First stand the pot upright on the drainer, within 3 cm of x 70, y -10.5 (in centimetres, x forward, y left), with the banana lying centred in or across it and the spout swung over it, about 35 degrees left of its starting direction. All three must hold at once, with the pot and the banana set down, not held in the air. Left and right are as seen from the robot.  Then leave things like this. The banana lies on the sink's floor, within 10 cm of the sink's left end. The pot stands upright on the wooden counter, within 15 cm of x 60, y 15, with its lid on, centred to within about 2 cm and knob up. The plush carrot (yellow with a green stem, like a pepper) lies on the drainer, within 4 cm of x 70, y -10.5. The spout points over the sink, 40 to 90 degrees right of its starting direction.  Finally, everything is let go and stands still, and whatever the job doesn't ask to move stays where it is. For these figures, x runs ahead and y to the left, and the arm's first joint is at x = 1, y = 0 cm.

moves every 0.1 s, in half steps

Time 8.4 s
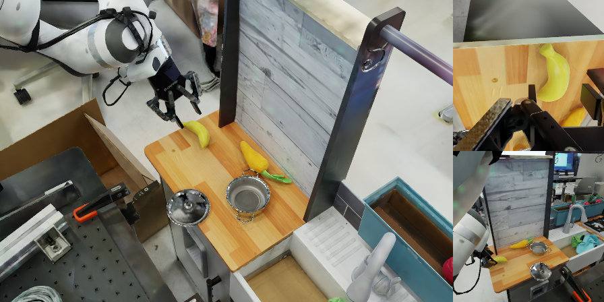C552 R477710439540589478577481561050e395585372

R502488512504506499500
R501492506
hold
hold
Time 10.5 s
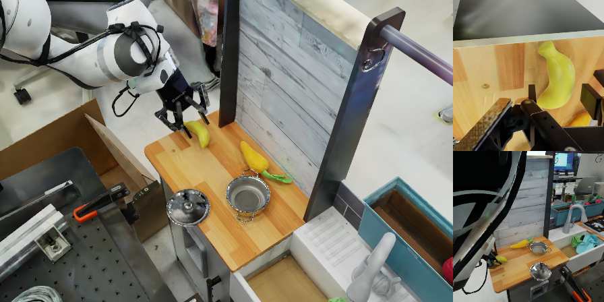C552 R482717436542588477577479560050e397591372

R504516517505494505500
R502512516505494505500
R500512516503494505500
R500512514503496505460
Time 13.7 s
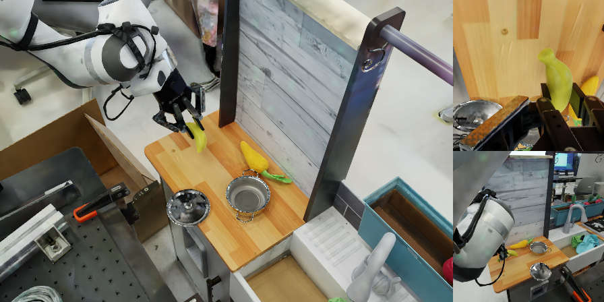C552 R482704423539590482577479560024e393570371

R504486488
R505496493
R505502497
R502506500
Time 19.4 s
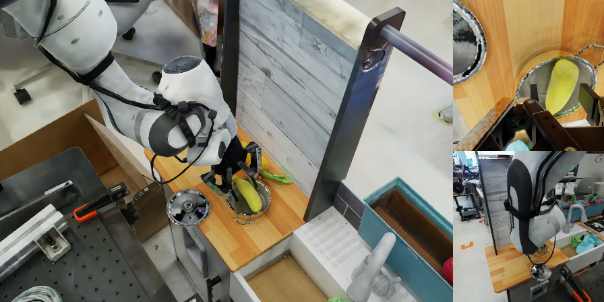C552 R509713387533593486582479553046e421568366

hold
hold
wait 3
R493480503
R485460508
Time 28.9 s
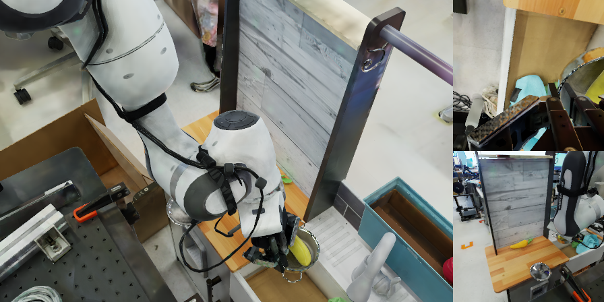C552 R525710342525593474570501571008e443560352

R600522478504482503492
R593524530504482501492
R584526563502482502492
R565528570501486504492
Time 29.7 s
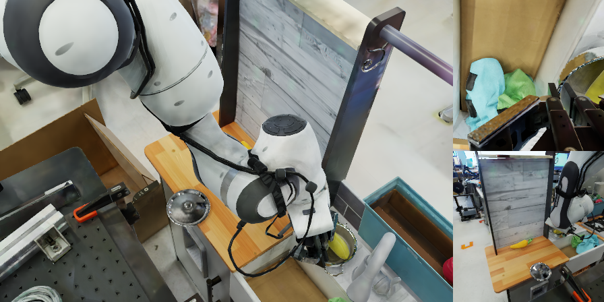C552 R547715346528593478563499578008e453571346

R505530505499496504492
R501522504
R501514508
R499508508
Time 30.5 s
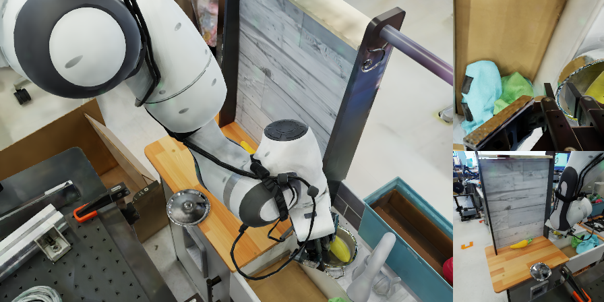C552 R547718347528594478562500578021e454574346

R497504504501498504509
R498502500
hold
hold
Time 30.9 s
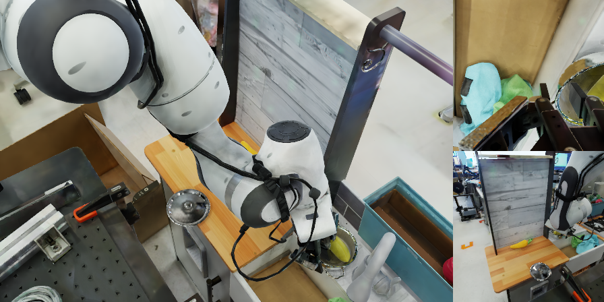C552 R547719347527594479562500579026e455574345

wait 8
R491472505
R484448510
R479428507500496500500
R468414497498494502500
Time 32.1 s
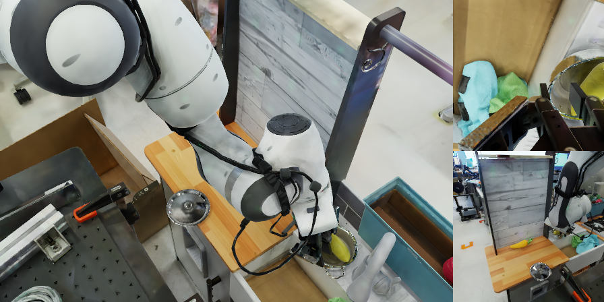C552 R548716349527594480561499579026e455572345

R461396460498480514505
R458382427497466524505
R461374405500446528510
R466372402506432531506
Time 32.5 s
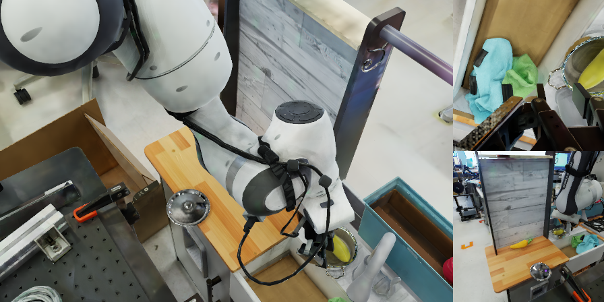C552 R546701341522596482544506589035e455556336

R470380413511422522511
R475390426512416512506
R480404444512412498513
R484416457512410488508
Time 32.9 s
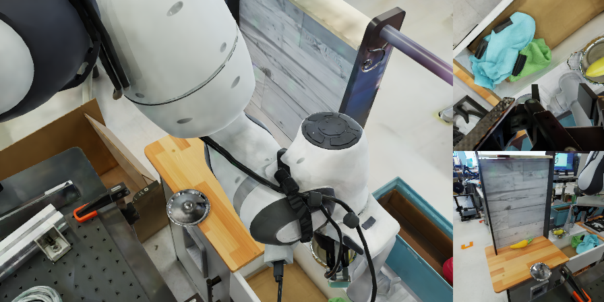C552 R547685329520598496503504600047e458540313

R492426469509412479513
R498432471508414475507
R511436477506414473508
R521438481504414472500
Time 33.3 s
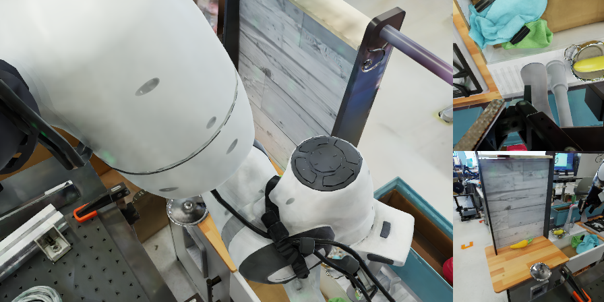C552 R549675325529595511459502591059e457534295

R538450489501418476500
R549462499501424478500
R546502515502446486500
R545542527503464492500
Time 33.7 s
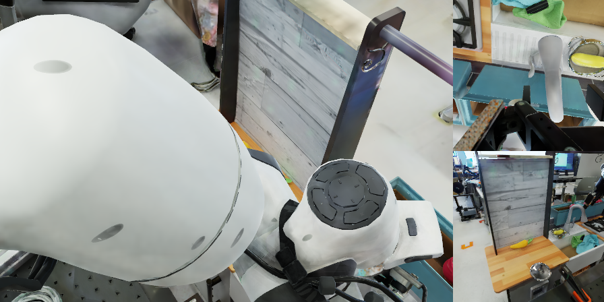C552 R554668322533592520432508572060e457534279

R533570537505482497493
R524582546504490499493
R503564551510512501492
R488544553516530504500
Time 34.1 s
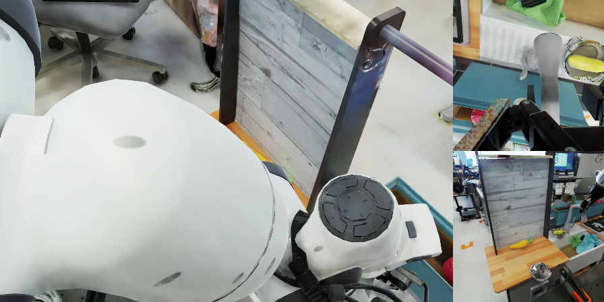C552 R556676327531592524427507568051e462541279

R479524558521550505500
R473512559527562508500
R471506562531570511500
R469502560531572513500
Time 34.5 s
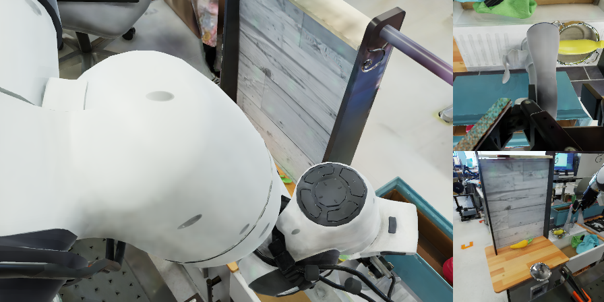C552 R554678337533590527447494585050e464542286

R477500557531574513500
R484498554531574513500
R494496552532574515500
R501496551532576515500
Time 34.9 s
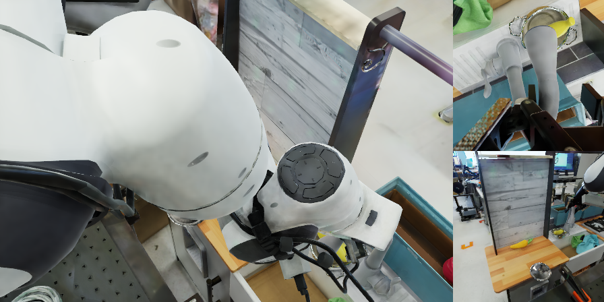C552 R552678347536588530479476595050e464543293

R510498544530570515500
R518500541528566514500
R524504532523556511500
R525508524519548511500
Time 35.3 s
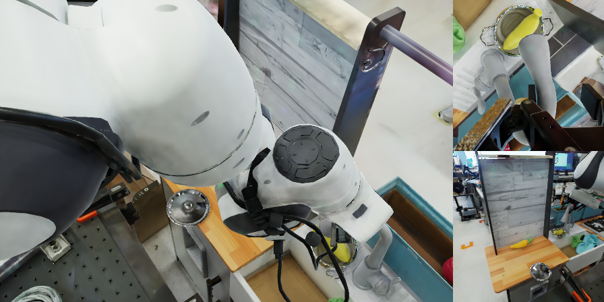C552 R554676354538587531508463593050e464543297

R522514515515538508500
R521518509511532508500
R516520504507524505500
R512520500504516503500
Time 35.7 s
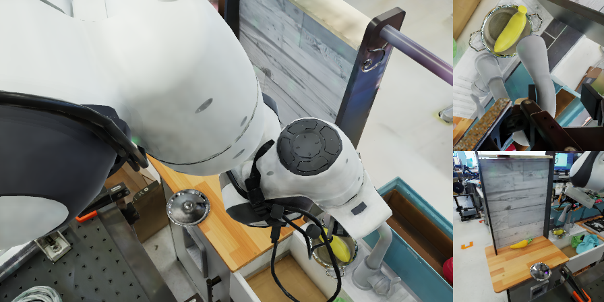C552 R556675356539586532519459589050e464543299

R506520499502512502500
R505520497502510502500
R505520497502510502500
R505520497500510502500
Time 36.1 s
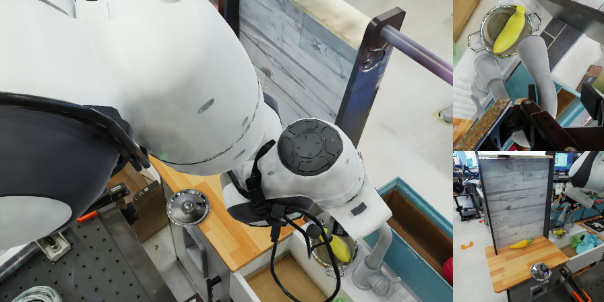C552 R556676356539587531521459589050e464544300

R505518497500508502500
R504512499
R502504500
hold
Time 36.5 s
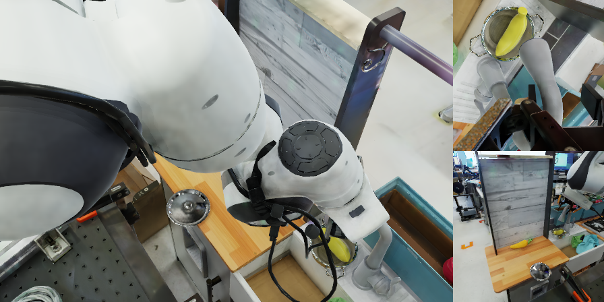C552 R557678356539587530524459588050e465545302

R503498496
R500496498
hold
hold
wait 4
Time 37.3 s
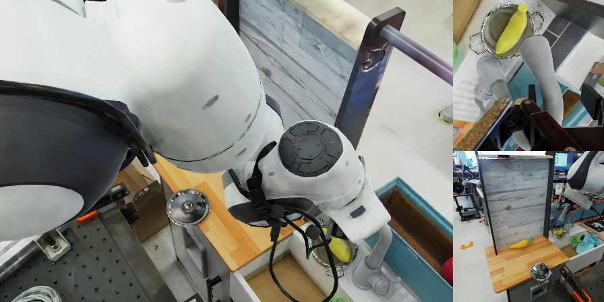C552 R557678356540587530524459588050e465545301

R490508482
R485514463498498498500
R477514448491480493500
R472512439482460487500
R471504437474444486500
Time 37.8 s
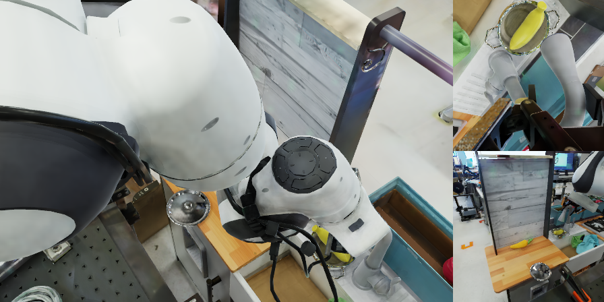C552 R556680349540587529515463592050e465545298

R473498435470436485500
R480494432468432485500
R482488429468430485500
R490486428468430487500
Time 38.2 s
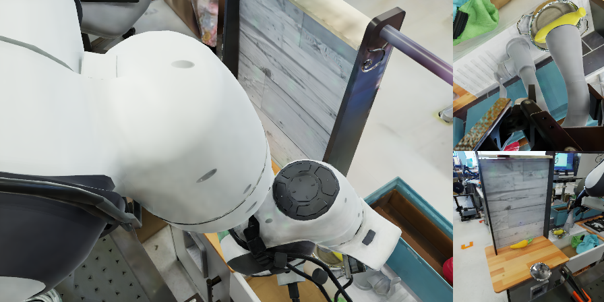C552 R555681341540587528483477596050e465545291

R494486428465430489500
R506486434465430491500
R515486440465428491500
R528486446467428491500
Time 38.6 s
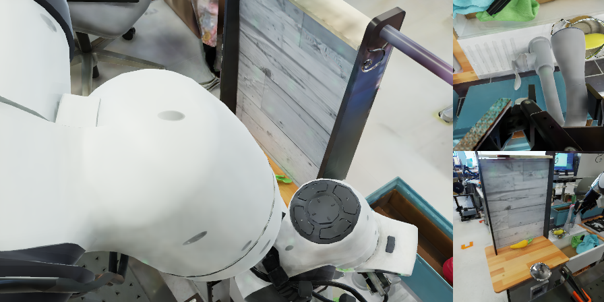C552 R556680332536589527455492589050e465544284

R538488449467428489500
R545492456471434488500
R547498467475440488500
R535504481483458491500
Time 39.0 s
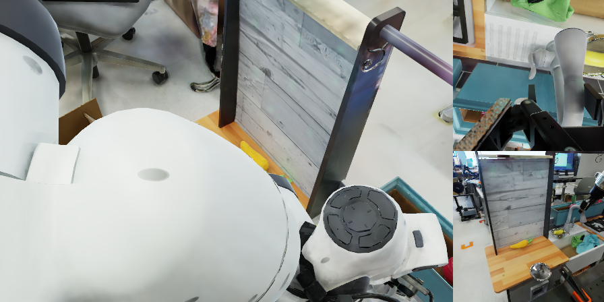C552 R561678325533591524428508569050e464545277

R524506489490472497500
R515506496494484499500
R510504497496488499500
R509502495498492500500
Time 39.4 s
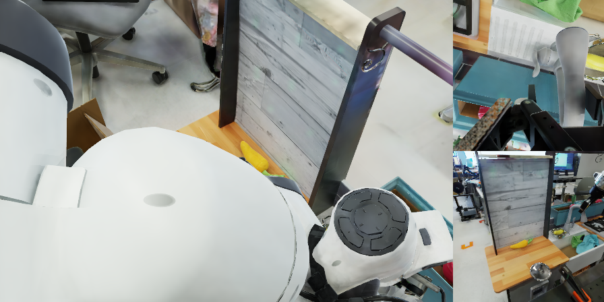C552 R563678325533591524424511564050e465547276

R507502495498492500500
R505502493
R505502495
R503502496
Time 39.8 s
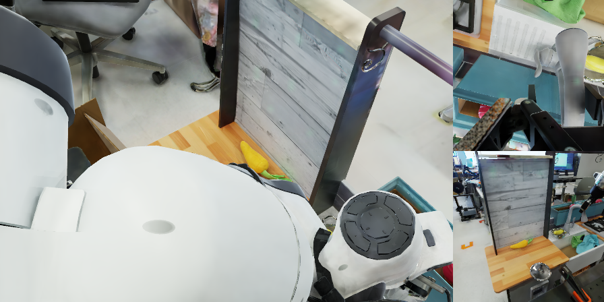C552 R563678324533591525422511562050e465548274

hold
hold
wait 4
R486476498
R475454494
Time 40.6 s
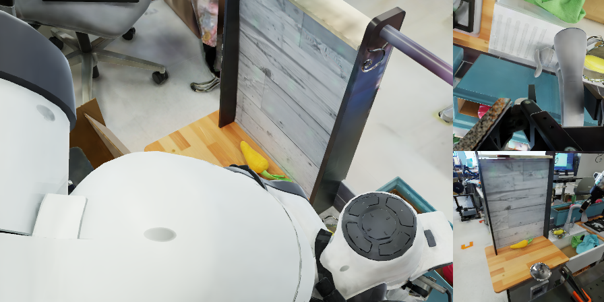C552 R564678325533591525422511561050e465547273

R459438490500506500500
R444426482498512502500
R424446483499534504495
R409468487501556506495
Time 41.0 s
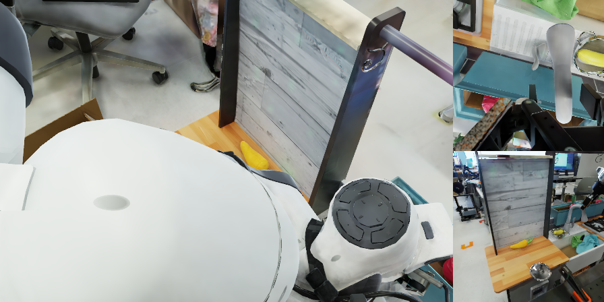C552 R560672324534591524426510566047e461541276

R407498499503576505492
R412514509503586505495
R430520520506594501492
R446520526508596499495
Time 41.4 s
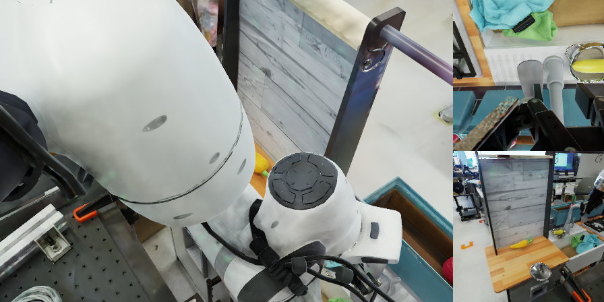C552 R548678326536593510456507589037e458536298

R461524531508598497493
R471530530508598497500
R483544532508596497492
R489558531507596497495
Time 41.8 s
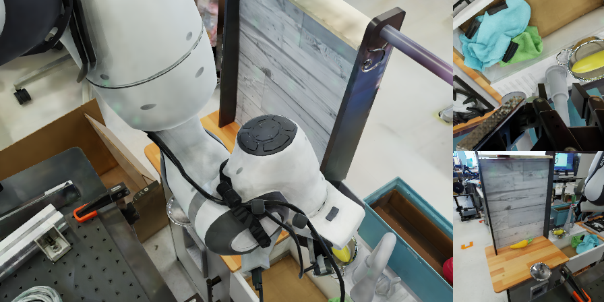C552 R541684334535593497500503600028e453539323

R502572541504596499500
R515582551505596497500
R529592563505586497500
R539598568503576494500
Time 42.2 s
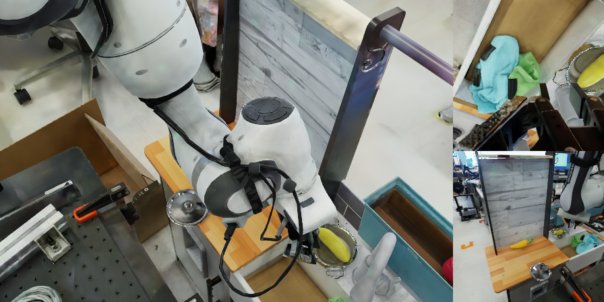C552 R538695341529595485539502592026e449549340

R545586549501556494500e493624576
R548572529501540492500
R543544510501526492500
R536518499501518494500
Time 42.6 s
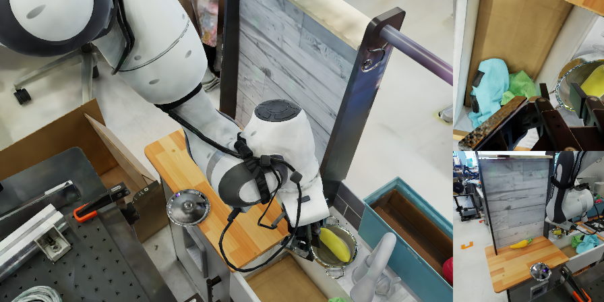C552 R541709348526594480557502582026e448564349

R529500496501512494500
R523488497501510494500
R516486498503510496500
R513486496503508496500
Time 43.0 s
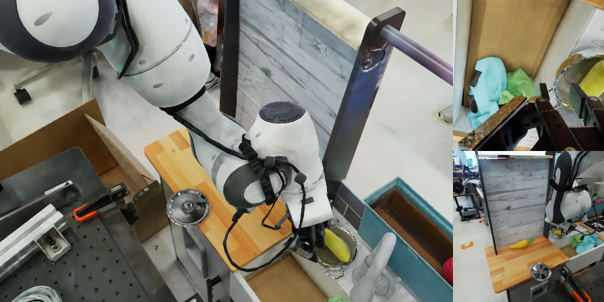C552 R543709348526594479559501581026e449566349

R509488495501506496500
R505492497
hold
hold
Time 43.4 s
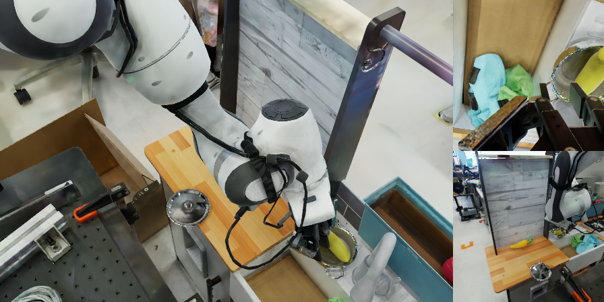C552 R545708348527594479561500579026e448566349

R496502499
R497502495
R499502496
hold
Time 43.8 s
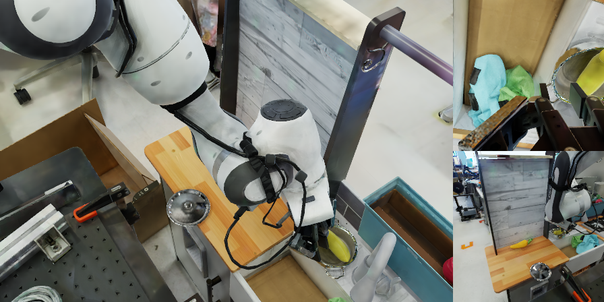C552 R545708348527594479561500579026e448567350

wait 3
R502516498
R508534499
R511546496
R519552497
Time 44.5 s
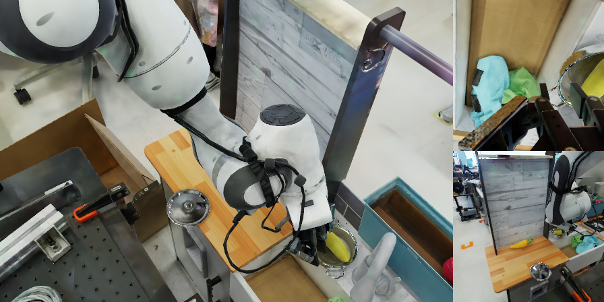C552 R544711346527594477561502579026e449569350

R522550499
R524544503
R523536507506500499500
R521530511506500499500
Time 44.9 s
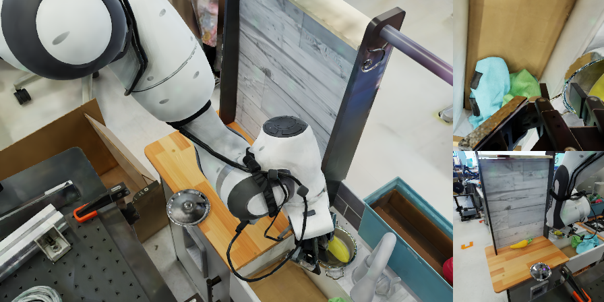C552 R545716345526593476561503579026e450574350

R516522513506500499500
R514516514506500499500
R512512514506500499500
R510510514506500499500
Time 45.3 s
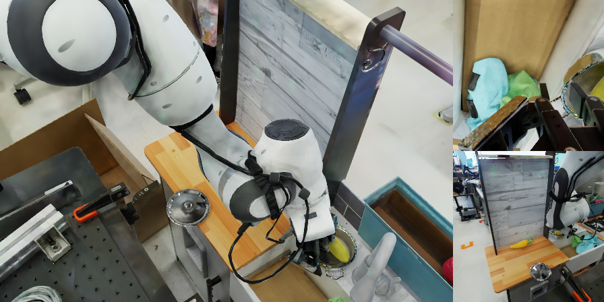C552 R546717345527593476561503579026e451575350

R508508513506500499473
R508508511506500499473
R509508509506500499476
R507506505504500499486
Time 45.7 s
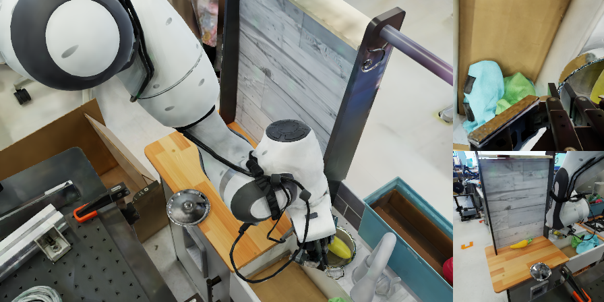C552 R547718346527594478562500579008e452575349

R504504503502500500492
R500504502500498500492
R498504502500498500492
R498504502
R496504501
R496504501
R496504501
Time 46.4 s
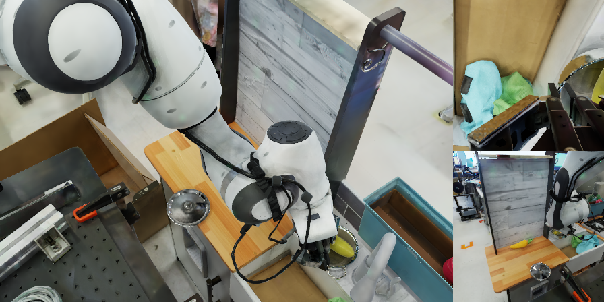C552 R548718346527594479562499578008e452576348

R488492496
R479480493
R456474471
R433468450
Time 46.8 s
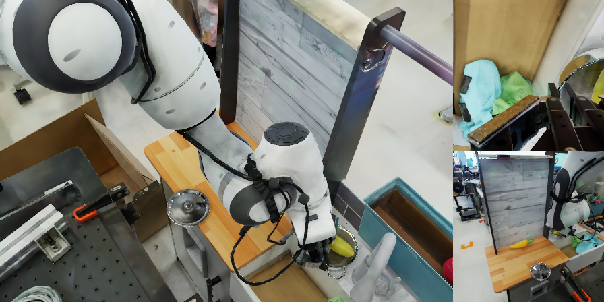C552 R547718346529594480561498579008e452575348

R405460446
R386454451497502506492
R369448497
R361442540
